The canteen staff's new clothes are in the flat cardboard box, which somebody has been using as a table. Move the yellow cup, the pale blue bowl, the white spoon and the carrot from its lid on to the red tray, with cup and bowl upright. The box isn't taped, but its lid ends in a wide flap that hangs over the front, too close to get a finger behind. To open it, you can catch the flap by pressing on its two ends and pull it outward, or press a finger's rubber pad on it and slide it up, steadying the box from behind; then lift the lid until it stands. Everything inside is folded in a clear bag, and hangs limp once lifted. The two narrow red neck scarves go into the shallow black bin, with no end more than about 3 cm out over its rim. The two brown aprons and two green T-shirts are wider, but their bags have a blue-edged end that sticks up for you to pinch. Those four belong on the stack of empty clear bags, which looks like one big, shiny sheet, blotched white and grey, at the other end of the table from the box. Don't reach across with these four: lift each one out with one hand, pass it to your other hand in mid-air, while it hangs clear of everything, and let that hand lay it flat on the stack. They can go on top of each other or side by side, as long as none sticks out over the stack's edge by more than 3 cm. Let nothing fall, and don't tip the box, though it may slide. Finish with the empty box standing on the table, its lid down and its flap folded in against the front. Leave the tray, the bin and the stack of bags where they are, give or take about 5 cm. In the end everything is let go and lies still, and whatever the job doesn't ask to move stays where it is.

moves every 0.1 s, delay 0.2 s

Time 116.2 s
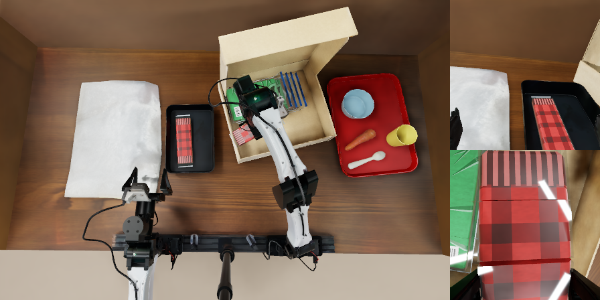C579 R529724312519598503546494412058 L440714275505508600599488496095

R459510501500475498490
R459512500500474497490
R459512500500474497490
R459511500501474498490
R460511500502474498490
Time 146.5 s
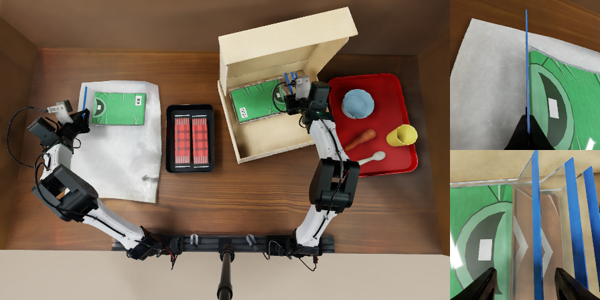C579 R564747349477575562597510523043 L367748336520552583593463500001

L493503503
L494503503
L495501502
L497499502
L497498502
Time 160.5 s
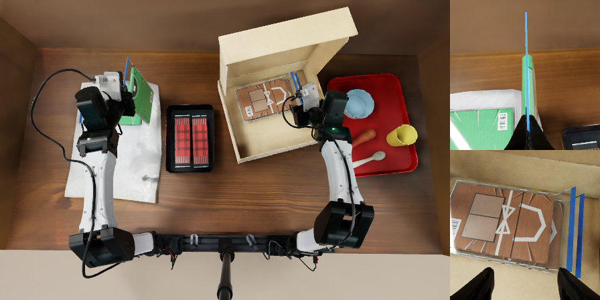C579 R563722333472572564592500539047 L423693336506556583600499493001

R518512514498509500500 L497500499
R518513515498508500500
R517514513498508500500 L500498499
R517513512498507500500 L501497500
R516512511498507500500 L501497500
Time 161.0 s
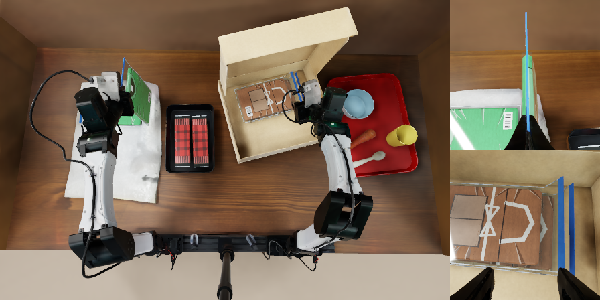C579 R567726337477574563595503532047 L422694336503556583600500497001

R516511511498507500500 L501497500
R516512511498507500500 L501497500
R514510509498506500500 L501497500
R513508508499505500500 L500497500
R512507507499504499500 L500498500
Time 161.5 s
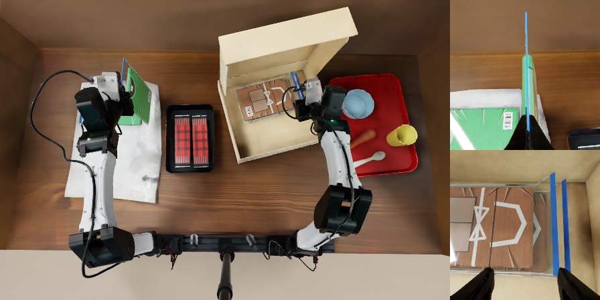C579 R568729339479575563596504527047 L422694336503556583600500497001

R512507506499503499500 L500498500
R512507506499503499500 L500498499
R511508505499503499500
R509507503
R505504502
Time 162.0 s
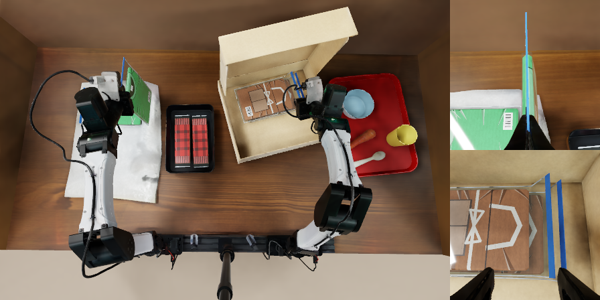C579 R569729340480575563597504525047 L422694337503555583600500497001

R502500502
R501499502
hold
hold
hold
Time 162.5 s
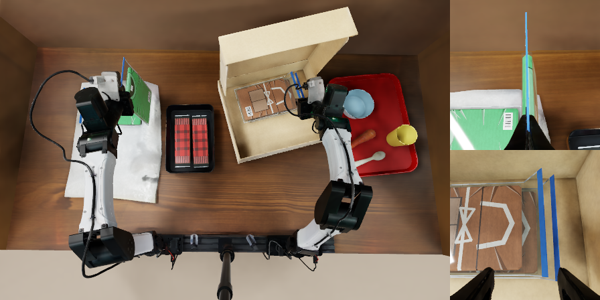C579 R572731341482576563597504523047 L422694337503555583600500497001

hold
R504502495 L490508500500500498499
R508504490500499500500 L480518500500500496499
R508509489 L473526500499500494499
R504514488499496500500 L475532501498502492499
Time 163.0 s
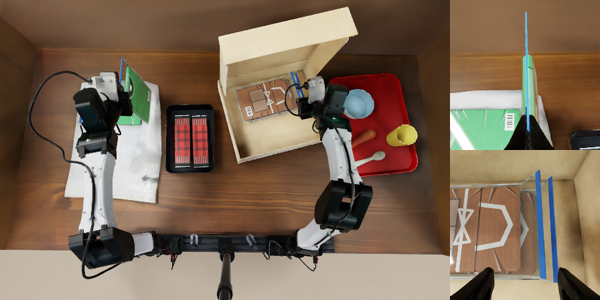C579 R573730341483575564597503522047 L419694336501554584600500498001

R496514492499495501500 L479537503497504491499
R493516496498495501500 L480544505496506490499
R491519497498496501500 L481548505496506490499
R491521499497496501500 L483554504495507490499
R490519499497496500500 L484558503494507489499
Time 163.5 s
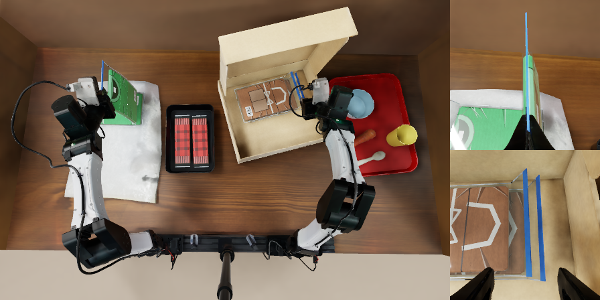C579 R576732341483574565598503521047 L406697336500551586600494503001

R489518500498496500500 L485557502494507489499
R489514503499496500500 L484557501494506489499
R489513504499496500500 L485557501494506489499
R489513505499497500500 L485557501494506489499
R488510507500497500500 L486556501495506489499
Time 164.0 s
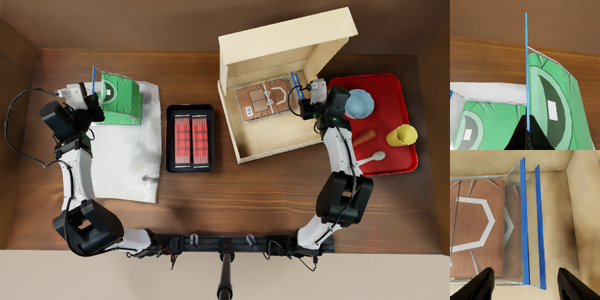C579 R576739343483575564598504521047 L392710337506550586599485502001

R487508507500497500500 L486553502497506489499
R487508508500497500500 L486549503498506489499
R488508508 L486547504498506489499
R488509507 L484542506500506490499
R488510507 L482536508501506492499
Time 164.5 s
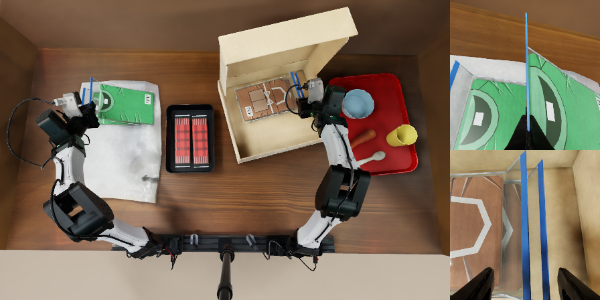C579 R575743346482575563597504522047 L383728335511553584597475503001

R488509507 L482534507501505492499
R489507505 L487527506501505494499
R490505504 L489525505501504495499
R490504504 L491523505501504495499
R490504504 L491524505501504495499
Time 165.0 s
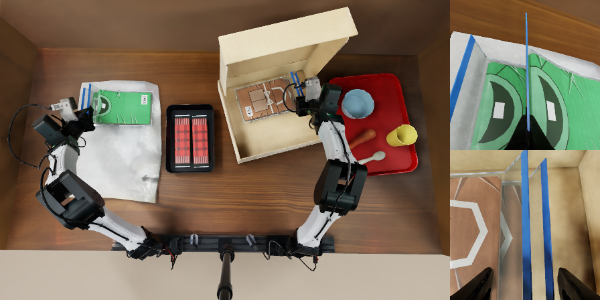C579 R574746348482576563597504523047 L375739336517553583594466502001

R489505503 L492524504501504495499
R490504502 L495521504501503496499
R489505503 L498517504500503496499
R489506505 L501514504500503497499
R489507505 L502513504500503497499
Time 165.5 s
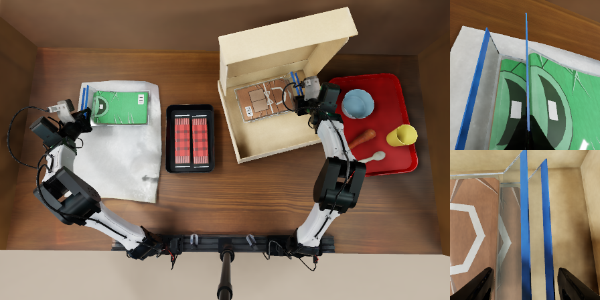C579 R574748350482575563597504523047 L371743336519551584593464501001

R489508504 L502515503499503497499
R489507504 L502515503499503497499
R489506505 L503513502499503497499
R489504503 L504509501499502497499
R490503501 L504504500
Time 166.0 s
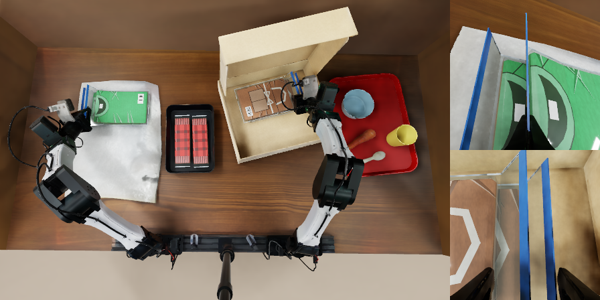C579 R574750352482575563597504523047 L370745337520551584593463500001

R490502500 L503502500
R490501500 L502501500
R490502500
R490502500
R492501500
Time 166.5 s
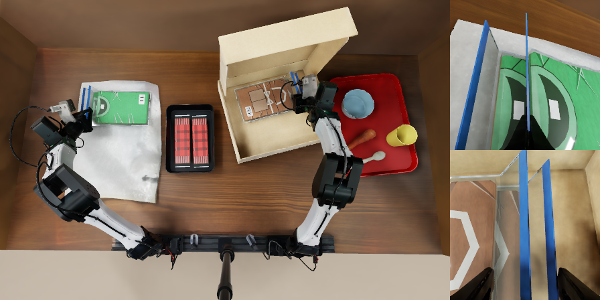C579 R573751352482575563597504523047 L371747337522551583592461499001

R496501500
R498501500
hold
hold
hold
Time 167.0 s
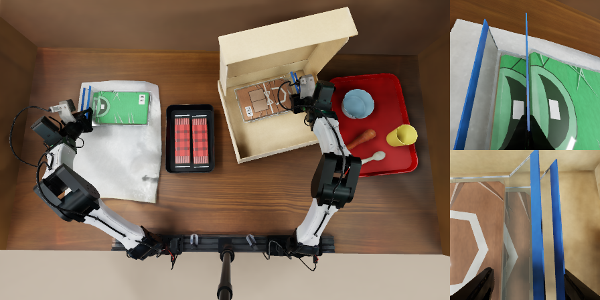C579 R571751353482575563597504524047 L371747337523551583592461499001

hold
R502489491
R505479482
R505480482
R504478486
R502480492
R502485491
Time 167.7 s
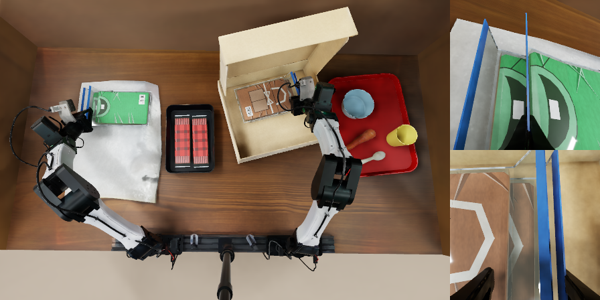C579 R571751350481577561597505524047 L371747337523551583592461499001

R502487491
R502487491
R503487495
R503490498
R503496498
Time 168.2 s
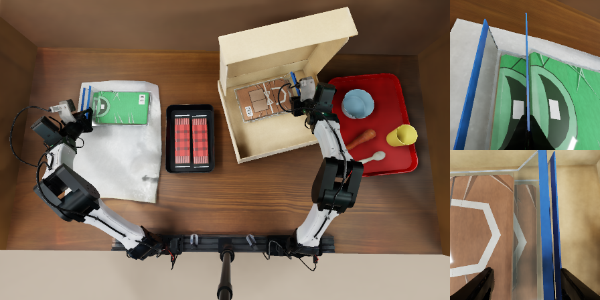C579 R570748349481576562597505524047 L371747337523551583592461499001

R502501498
R502503498
R501502500
hold
hold
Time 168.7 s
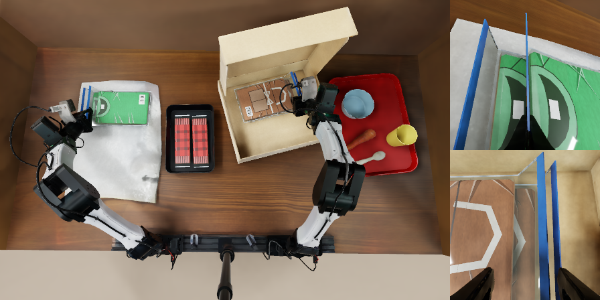C579 R571746348481575563597504525047 L371747337523551583592461499001

hold
hold
hold
hold
hold
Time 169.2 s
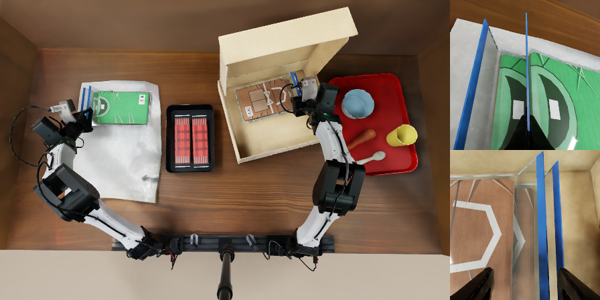C579 R571746348481575563597504525047 L371747337523551583592461499001

hold
hold
R500501500500500500489
R500500500500500500489
R500501500500500500494
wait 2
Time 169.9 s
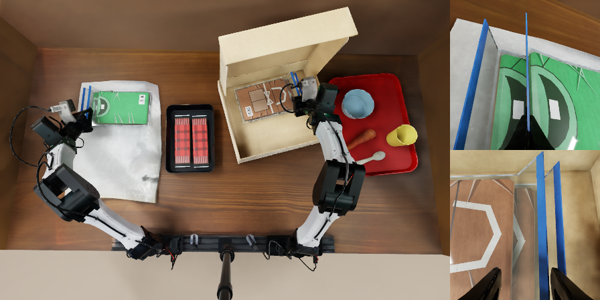C579 R571746348481575563597504525037 L371747337523551583592461499001

hold
R499504503
R498507506
R497510508
R496512510
R496515510
R495515511
R495513512
R495512513
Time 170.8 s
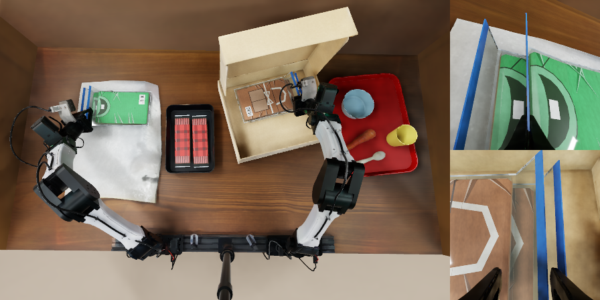C579 R571748349481575563597504525036 L371747337523551583592461499001

R496510511
R496509508
R496507507
R496507507
R496507507
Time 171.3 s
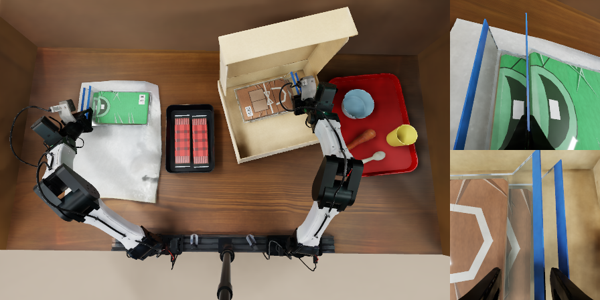C579 R572749351481575563597504525036 L371747337523551583592461499001

R496507507
R496507504
R497504502
R499501502
R500499502
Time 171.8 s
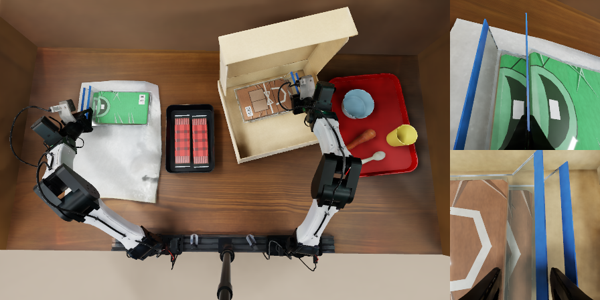C579 R571751352481576563597504525036 L371747337523551583592461499001

hold
hold
hold
R499501499500500500463 L500500500500500500540
R499501500500500500463 L500500500500500500540
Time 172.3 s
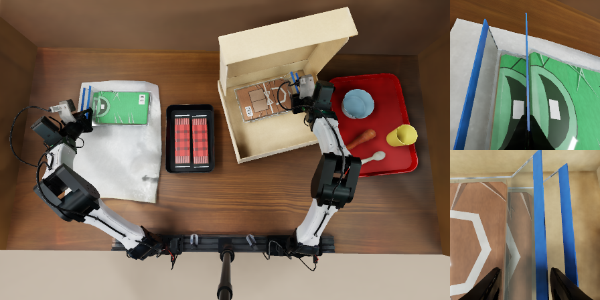C579 R571751352481575563597504524036 L371747337523551583592461499001

R500502499499500499487 L500500500500500500528
R504507495497501499500 L500500500500500500506
R504506495
R503506495
R502505496
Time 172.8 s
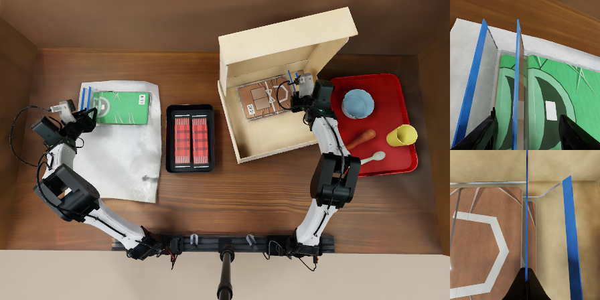C579 R570749354480574564597504525001 L371747337523551583592461499044

R501506496
R497491492499498499500 L496487497
R494478488499496499500 L491474493
R491466484500495499500 L487459491502501502500
R489454485503493499499 L483445490505501505500
R488445488506492499499 L493436490509504508500
R485435490509491500499 L504430490511508510500
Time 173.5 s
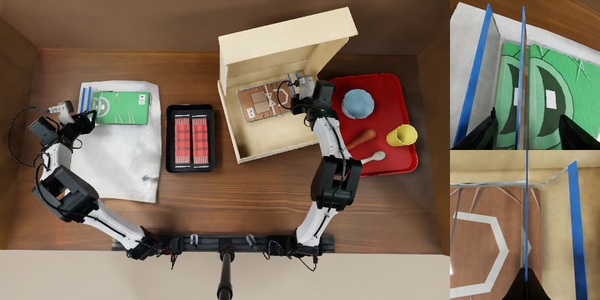C579 R569748349480578559597506525001 L370746334525555580590456502045

R483428492511490501499 L519435489512512511500
R482426492512490501499 L527444487512514511500
R482425492512489502499 L534455484511515511500
R483422493513489502499 L540464482509516509500
R484419494514489502500 L541467482508516509500
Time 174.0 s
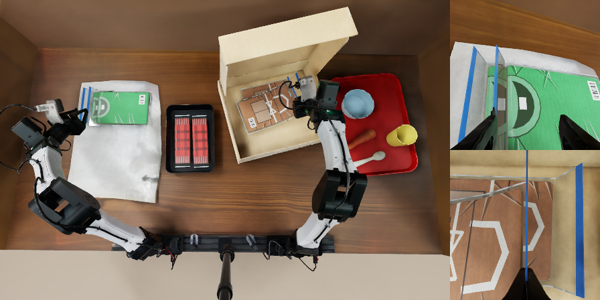C579 R567737341478581554595506530001 L372728330528551582593465491045

R487429500515491502500 L531473487508512508500
R488429499515490502500 L533471489509513508500
R489428495514490503500 L538471486508514508500
R490422491514490503500 L544468484508516508500
R490428497516492502500 L534472489508513507500
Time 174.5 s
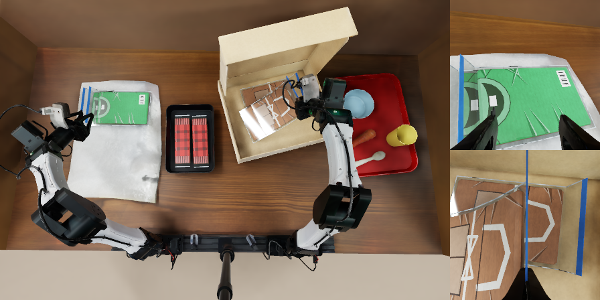C579 R564724336474581552593506537001 L382721324535548580593473476045

R491426496517491502499 L533472488509513508500
R492426492515491502499 L536474485508513507500
R492422488514490502500 L543471482509515508500
R494429494516492502500 L534473488509512507500
R496427493517493503499 L534474487509513507500
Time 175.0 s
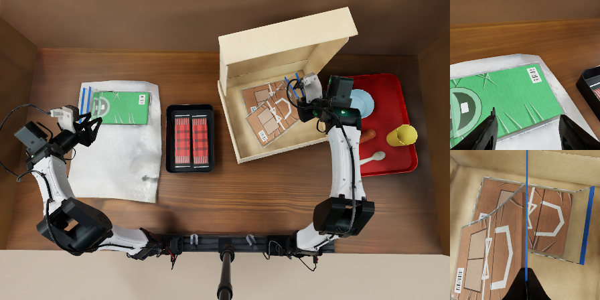C579 R562713332469581550590507543001 L392714320543548577590479463045

R497427488516493503499 L536476484508513506500
R496423485515492503499 L542473482509515508500
R493419484517490503500 L544468482510516509500
R492430489517491503500 L533475486509513507500
R491432487517491503500 L531476487509513507500
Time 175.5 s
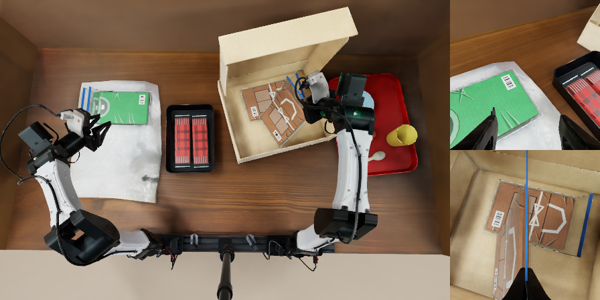C579 R562698326466581548587507549001 L405705314551547572584489447045

R484434481517488503500 L534475485509513507500
R478432476518485503500 L540468484511515509500
R469437474521481503500 L541462483513516510500
R461441472523479502500 L540463483513516509500
R455450470522477502500 L539463485513516510500
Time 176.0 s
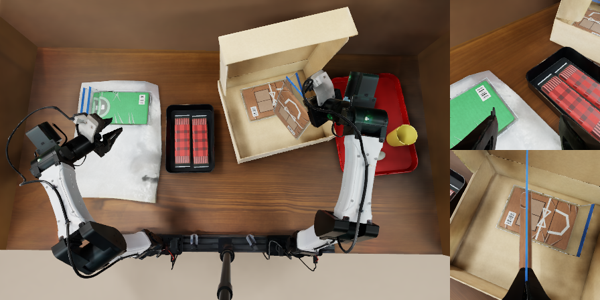C579 R560687321462579548582505557001 L417700308559548565575496434045

R450461468520476502500 L539463485514516510500
R451470470519476503500 L539462484514516510500
R452474470518476503500 L538463483513515509500
R453473468518476503500 L538464483513515509500
R453472467518476503500 L538466483513515509500
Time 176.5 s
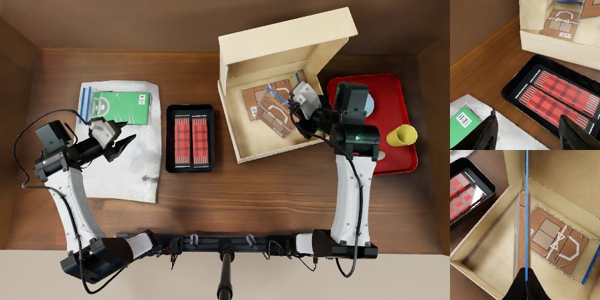C579 R547679313453573550568493573001 L430691302566548557562507422045

R453471467518477504500 L537467482512514510500
R453471467518477504500 L536468481511514510500
R454472466518477504500 L535469481511514510500
R456473466517477504500 L535470481511514510500
R457474466517477504500 L535472481511513509500
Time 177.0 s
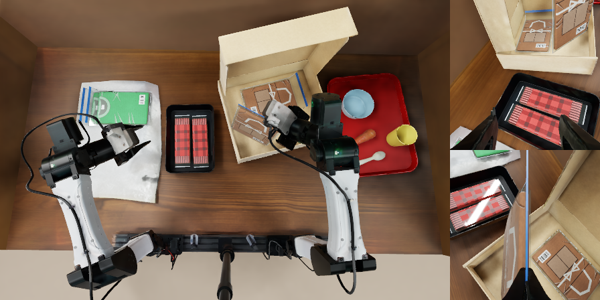C579 R529679304442569544544481588001 L446679295573549547543520412045

R457474466517477504500 L535472480510513509500
R457474465517477504500 L534472479509513509500
R458474465516477504500 L534472480510512509500
R460474466516477505500 L533473480510512509500
R461475467516478505500 L533475479508512508500
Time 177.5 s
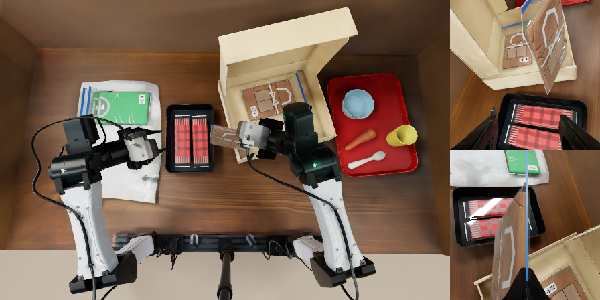C579 R512678295434566535520470593001 L461670289577553537522532408045

R473476474514484505500 L532474480508512508500
R486477481510489506500 L531476482508512508500
R496477487508494506500 L527492492505507506500
R498476489508495507500 L522507502502503504500
R498476489507496507500 L519517507
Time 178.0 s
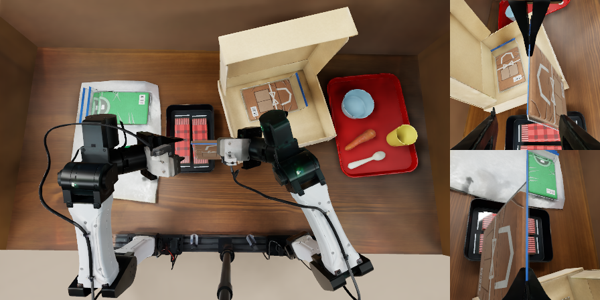C579 R501677289429564528502462592001 L474659281578556529503542409045

R498477489507496507500 L518522505496497501500
R498479489505496506500 L517520502496497501500
R497486492503496504499 L514514499497497500500
R497494496501498503500 L511509497498497500500
R498498500 L506505495499497500500
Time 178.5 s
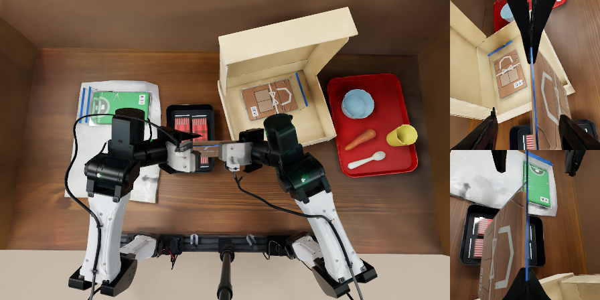C579 R501673287426560530501457590001 L484665285577558527497545411045

L506505495
L505504496
L506505495
L506505496
L506505496
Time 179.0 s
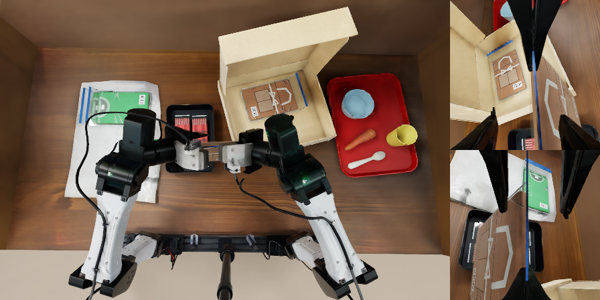C579 R500671286424558529500455589001 L488668286576559527498544410045

L506504496
L504503495
L501502494
L500501494
L500500494
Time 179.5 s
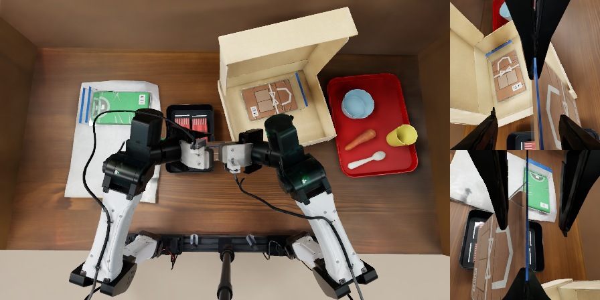C579 R500672286424558529500456590001 L491670287576559527498544410045

L500499494
L500499494
L500499495
L500499496
hold
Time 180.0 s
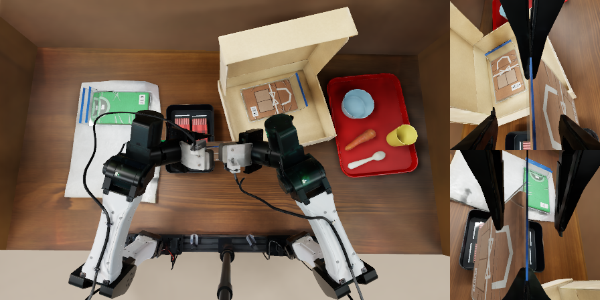C579 R500672286424558529501456590001 L490670286576559528499544410045

hold
hold
hold
hold
L500500500500500500460
L500500500500500500460
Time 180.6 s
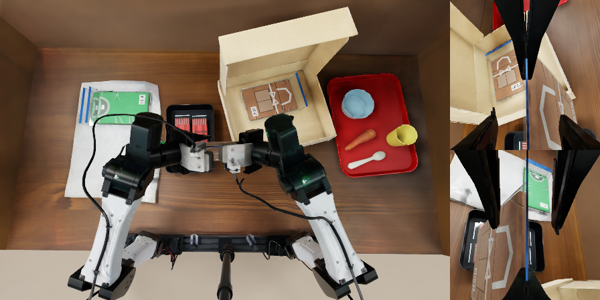C579 R500671286424558529501456590001 L490670285576559528499544410045

L500500500500500500478
hold
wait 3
R500500500500500499536
R500500500500500499536
R500501500500500499520
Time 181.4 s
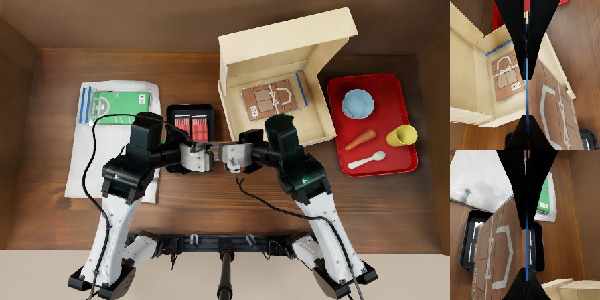C579 R500671286424558529501456590008 L490670286576559528500544410001

L501497500
L501497500
L501497499
R511493497 L487497499
R522485493 L473497499
R530482498501502501500 L463496500501498498499
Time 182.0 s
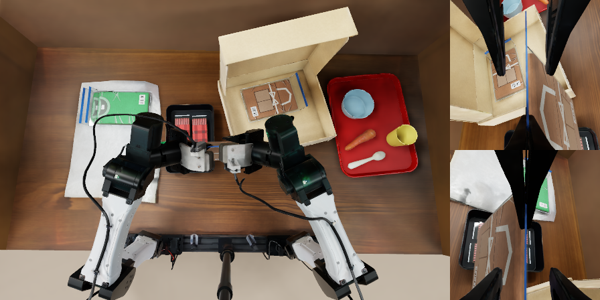C579 R500671286424558530501456590035 L490671286575559529500544410001

R536483504503505503500 L461492502503496496499
R535495510501508504500 L463491501503491493499
R532506514499510503500 L464492499502487492499
R530517517496511503500 L465495498500483491499
R530524520493513503500 L465497500498481490499
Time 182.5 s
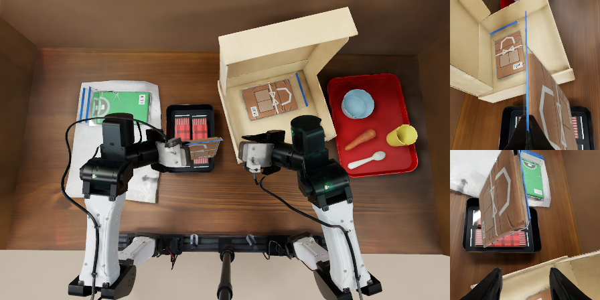C579 R512668286427559534507457590035 L476672287573560533509540409001

R531526521492514503500 L464500501496479489499
R531524519492515503500 L464501502495479489499
R530524519493515504500 L464501502494478489499
R530524519493515504500 L464500502495478489499
R530527520492516503522 L464501502495478489499
